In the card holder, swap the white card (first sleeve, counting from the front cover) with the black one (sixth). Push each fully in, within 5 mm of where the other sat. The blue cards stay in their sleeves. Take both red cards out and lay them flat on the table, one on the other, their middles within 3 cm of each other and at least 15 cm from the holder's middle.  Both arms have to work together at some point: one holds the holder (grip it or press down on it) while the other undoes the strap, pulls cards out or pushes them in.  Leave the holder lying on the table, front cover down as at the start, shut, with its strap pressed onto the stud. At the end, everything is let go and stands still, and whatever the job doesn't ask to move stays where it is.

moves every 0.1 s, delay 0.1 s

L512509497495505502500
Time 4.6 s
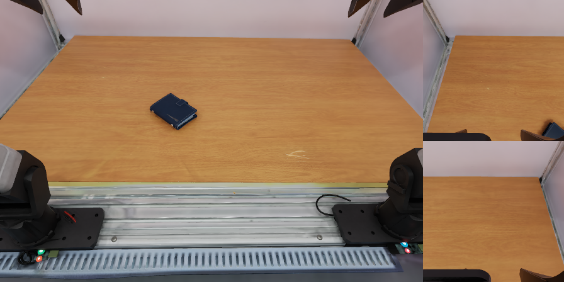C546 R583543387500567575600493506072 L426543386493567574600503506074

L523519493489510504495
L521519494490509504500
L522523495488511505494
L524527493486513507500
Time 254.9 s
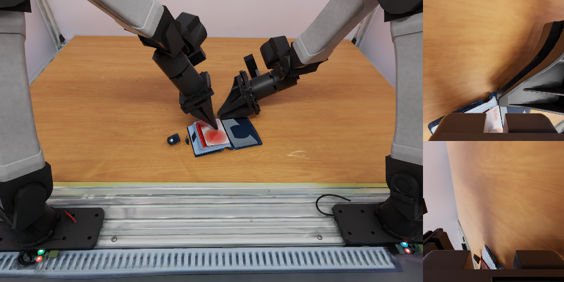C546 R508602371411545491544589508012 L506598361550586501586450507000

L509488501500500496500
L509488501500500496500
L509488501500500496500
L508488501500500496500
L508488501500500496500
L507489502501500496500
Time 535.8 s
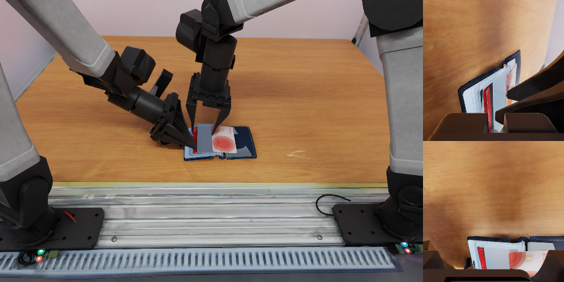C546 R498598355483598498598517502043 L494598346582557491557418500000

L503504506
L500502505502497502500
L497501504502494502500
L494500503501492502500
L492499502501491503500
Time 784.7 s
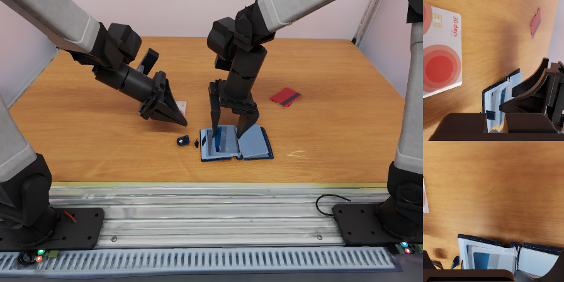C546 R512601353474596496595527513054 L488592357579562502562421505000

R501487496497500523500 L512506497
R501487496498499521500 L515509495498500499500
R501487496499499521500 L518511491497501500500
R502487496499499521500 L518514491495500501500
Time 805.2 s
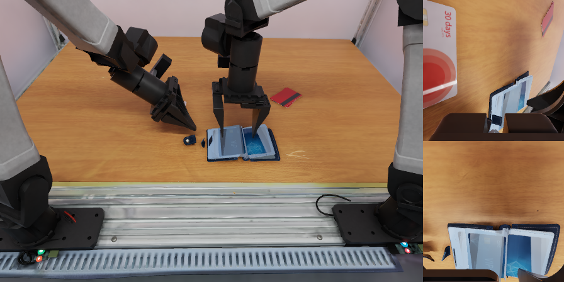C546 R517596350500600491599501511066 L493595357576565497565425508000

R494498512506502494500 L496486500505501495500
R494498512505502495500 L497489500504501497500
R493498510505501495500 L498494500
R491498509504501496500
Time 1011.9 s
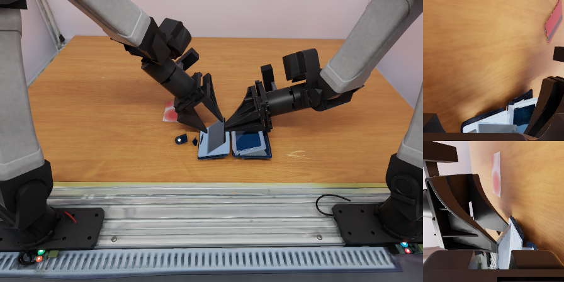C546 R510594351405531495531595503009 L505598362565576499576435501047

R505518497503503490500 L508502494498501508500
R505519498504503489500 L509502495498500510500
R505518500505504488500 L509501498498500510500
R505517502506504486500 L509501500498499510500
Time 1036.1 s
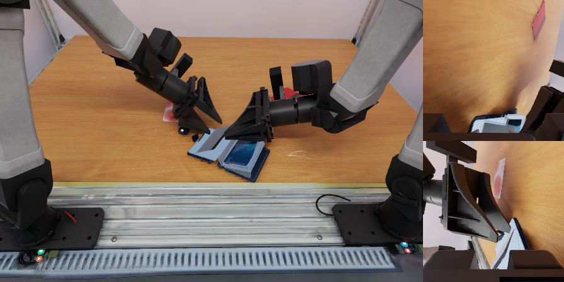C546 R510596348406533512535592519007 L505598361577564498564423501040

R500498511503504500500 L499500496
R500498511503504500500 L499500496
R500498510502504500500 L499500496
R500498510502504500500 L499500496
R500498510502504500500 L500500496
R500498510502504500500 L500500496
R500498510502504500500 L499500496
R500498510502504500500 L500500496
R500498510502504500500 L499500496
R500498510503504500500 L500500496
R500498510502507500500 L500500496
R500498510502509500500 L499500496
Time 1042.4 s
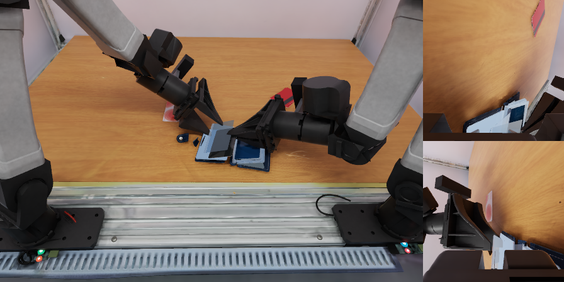C546 R512596349421534551543590506001 L505598359577563496563423501040

hold
hold
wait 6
R502498501498498501500 L500502499
R505497500495496501500 L500504499
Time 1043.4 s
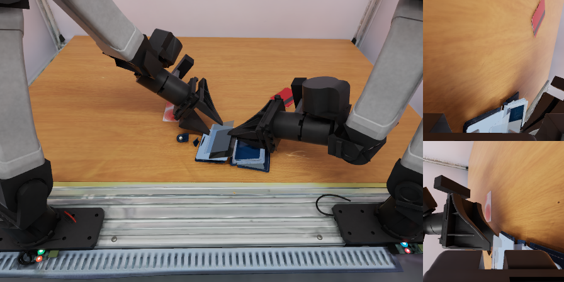C546 R512596349421534551543590505001 L505598359577564496564423501040

R507495499494494501500 L500504499
R505488497495492503500 L500503497
R502484495496491505500 L500503496
R502484494495490505500 L500502496
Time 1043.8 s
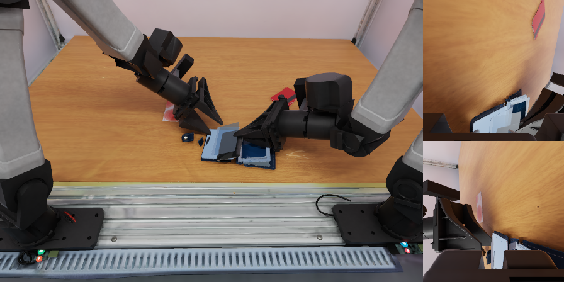C546 R516598350421541546545589498001 L505598360577564498564423500040

R505484494497488505500 L500502496
R507482494500486506500 L500502496
R504484493501488505500 L500502496
R503484492502488505500 L500501496
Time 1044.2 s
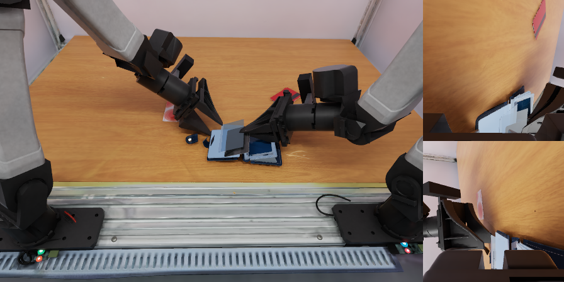C546 R519596351418542540544590496001 L505598360577564498564423500040

R504485493502488505500 L500501497
R505485495502489505500 L500500497
R502486495503491504500 L500499497
R501485495503491504500 L500499498
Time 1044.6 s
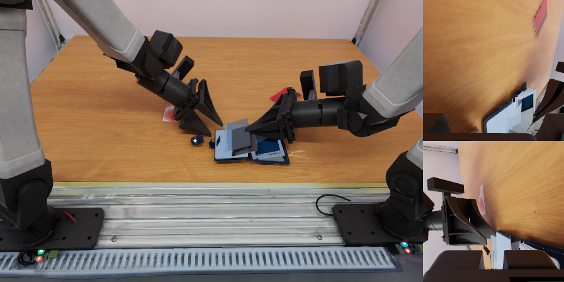C546 R522595350414540532542591498001 L506599360577564497564423501040

R503486496503491504500
R505485498503491504500
R504485497503491504500
R501486496503493504500
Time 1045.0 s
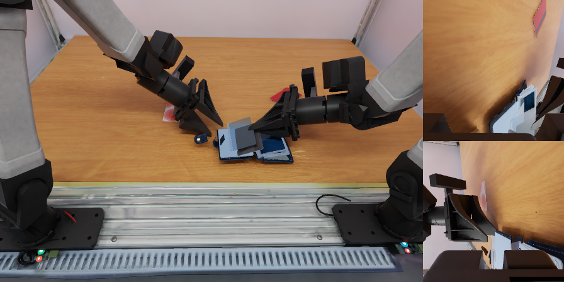C546 R524594350412539527541591500001 L506598359577563496563423501040

R499487496504494504500
R499489497503496503500
R499490498502497503500
R499491498501498503500
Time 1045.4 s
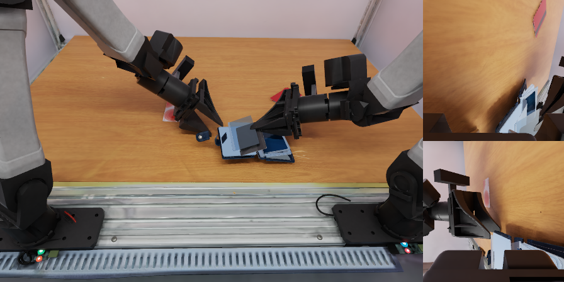C546 R524593350411538524539592503001 L506598359577563496563423501040

R498491499501498503500
R499493499
R499495500
R499497500
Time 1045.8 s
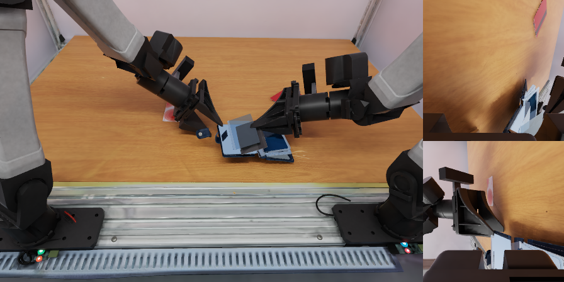C546 R524591349409536523538592505001 L506599359577563496564423501040

hold
hold
hold
L500496500
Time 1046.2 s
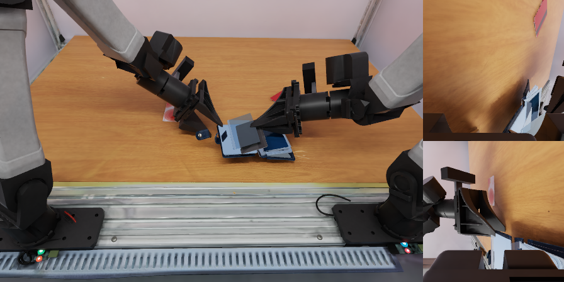C546 R524591349409535523537593505001 L505599359577563496564423501040

L500492500
L500489500
L500485500
R500500505 L504487507501499498495
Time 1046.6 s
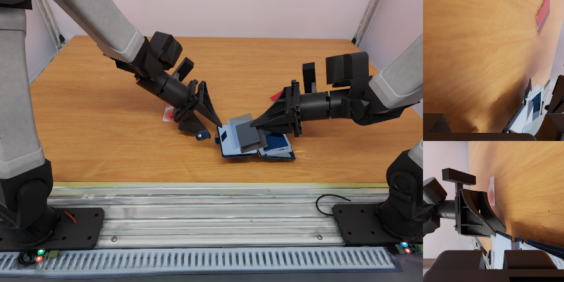C546 R524590349409535523537593505001 L505599358577564495564423502040

R500501509500502500500 L507492513502499497495
R501502508 L508494513502500497490
R502505508498502499500 L509497515502500497490
R502508507497503498500 L508500515501500497490
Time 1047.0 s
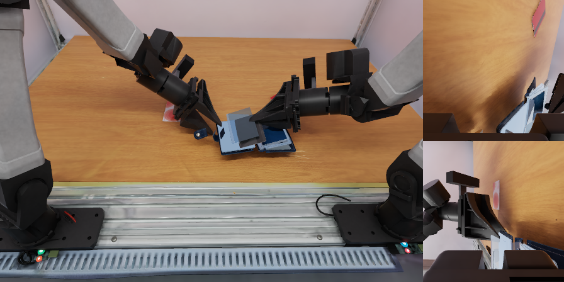C546 R523589352409533525536593507001 L506597359577563496563423501026

R502508508497503498500 L508502514500500497490
R502509506497503498500 L507501513500499498490
R502508508497502499500 L504502511500499499493
R501507509497502499500 L502503509500499500495
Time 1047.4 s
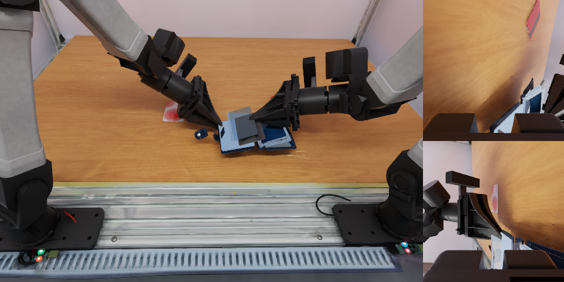C546 R524589354410534526536593506001 L508597361579561495561420501009

R502506511498503499500 L502501509501499500495
R501504510499503499500 L502501507501500500495
R502504508498503499500 L502502506501500501495
R502504507498503499500 L502502505501500501495
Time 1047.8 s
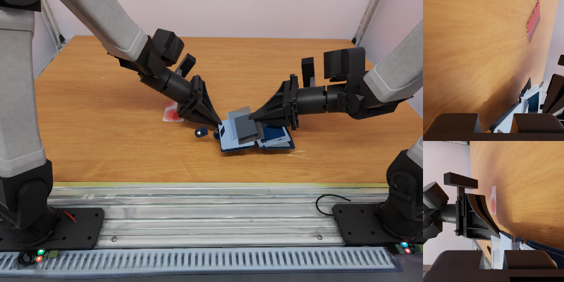C546 R523590355410534526537593505001 L508597363580560496560420502007

R502505506498502499500 L502502504501500501505
R501505505 L501503502
R501505504 L500503501
R501504503 L499502501
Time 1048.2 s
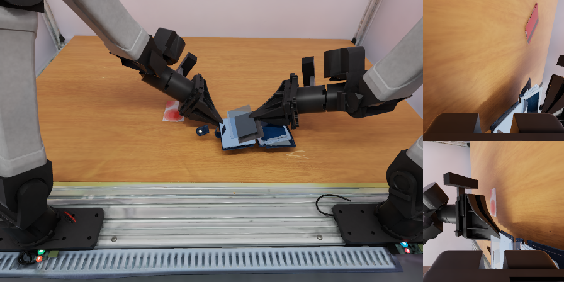C546 R524590356410534527537593505001 L508597364580560496560420502007

R501503502
R501503502
R501502502
R501501502
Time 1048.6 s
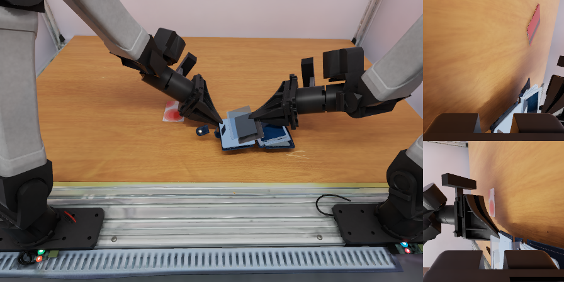C546 R524591356410535527537593504001 L508598364579561497561421502007

hold
hold
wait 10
R500504500 L500500499499500500490
R500507500
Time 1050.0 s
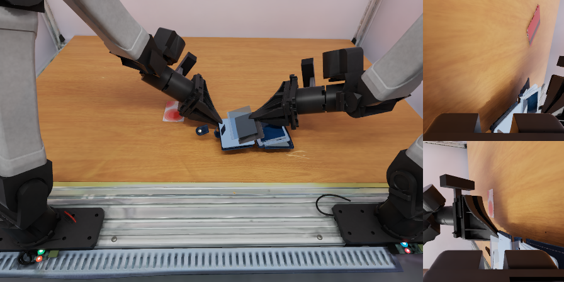C546 R524591356410535527538593503001 L508598364579561497561421501007

R500511500 L501500496499498500493
R500513498 L503500493500496499493
R500512497 L504500488499495499494
R501511496 L504500483497494501494
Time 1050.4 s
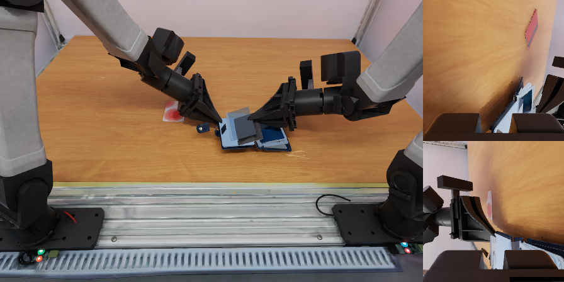C546 R524593358410535527537593504001 L508598365580560500560420501006

R501507495 L504496484497495501494
R501506495 L505495486498497500494
R501507496 L505497488
R501509496 L505499487
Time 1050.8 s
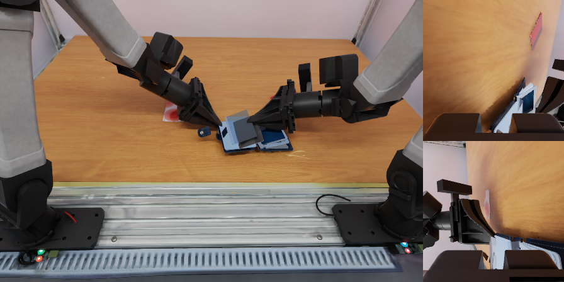C546 R523595357410535527537593504001 L508599364579561504561421505006

R502510495 L505500487
R502509494 L505501486
R502507494 L505502486497502499494
R502506494 L504501486497502499494
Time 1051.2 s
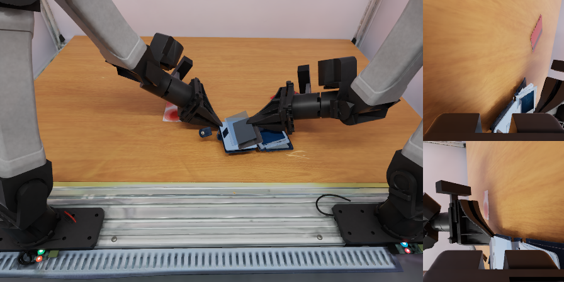C546 R523596358410534527537593504001 L508600364579561506561421505006

R502505494 L504501485497502499494
R502505494 L504501485497502499494
R502506494 L504501485496502499494
R502506494 L504501486496502500494
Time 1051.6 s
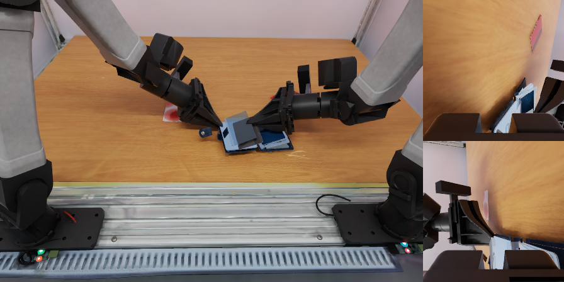C546 R523596358410534527537593504001 L508600364579561506561421505006

R501504496 L504501487497502500494
R501502498 L502499491497501499494
L501499493
L502498495
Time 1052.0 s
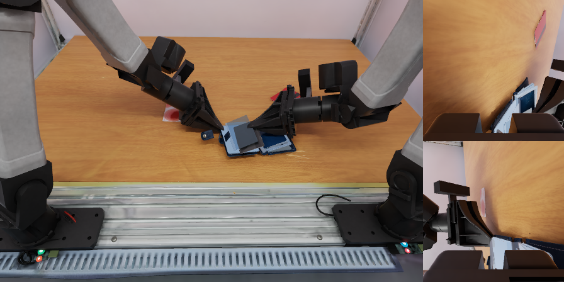C546 R524597356410535526537593503001 L509601362578562504562421507006

L501497496
L501497496
L501497497
L501497497
L501497497
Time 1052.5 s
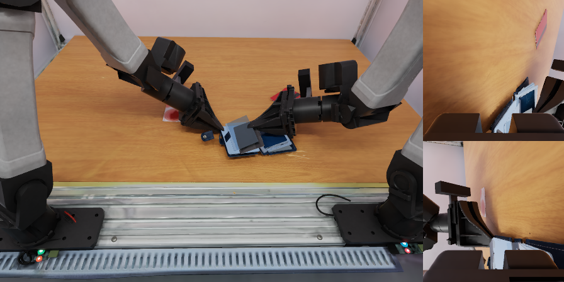C546 R524597356410535526537593503001 L509601362579562504561421507006

L501497498
L501498498
L501498499
L501498500
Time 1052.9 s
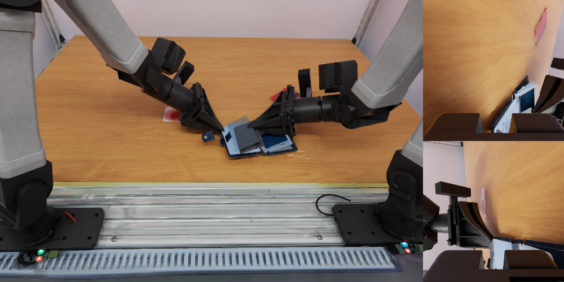C546 R524597356410535526537593503001 L509601361579561503561421507006

hold
hold
hold
hold
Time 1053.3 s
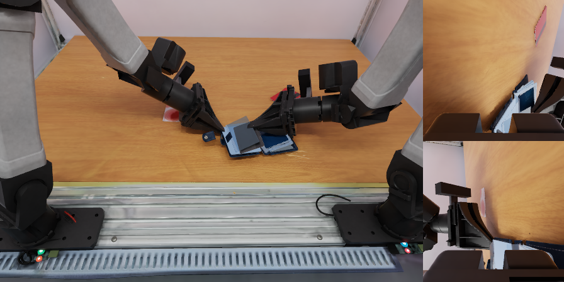C546 R524597356410535526537593503001 L509601361579561502561421507005

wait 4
R500500501501501500514
R500500501501501500506
hold
R499501492497497501500 L496502511503496502500
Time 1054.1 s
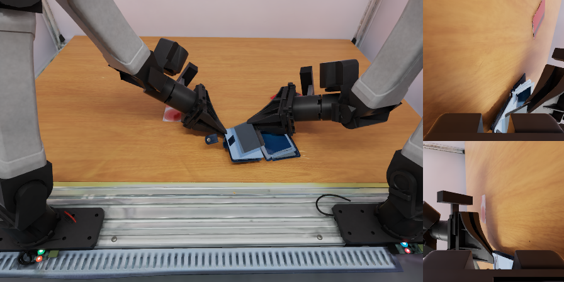C546 R524597359412535531539592505006 L511600358581559498559420506004

R498500490497496502506 L494504514503495503500
R498500491497496502500 L494504513503495503500
R498500491497496502500 L496503511503495503496
R498500491497496502500 L496503511502496503496
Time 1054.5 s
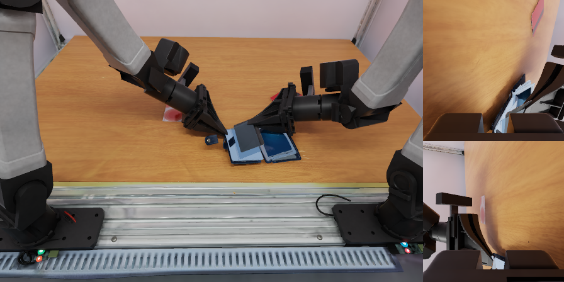C546 R524597359412536532539592504003 L511600357581559497559419505004

R499500492498496501505 L496503510502496502496
R499500494498497501505 L497503508501497502496
R499500497500499500505 L499503506
L500502504
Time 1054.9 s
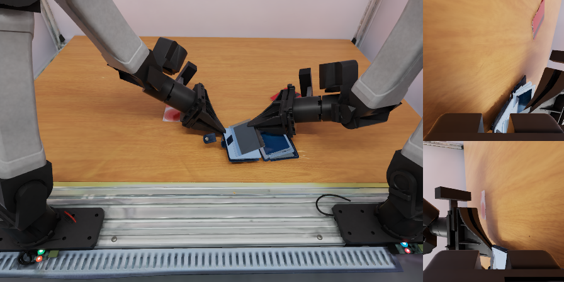C546 R524597357411535528537593503004 L510600359580560500560420506004

L500501504
R502500500 L500501503
R503499500 L500500502
R503499500 L501500502
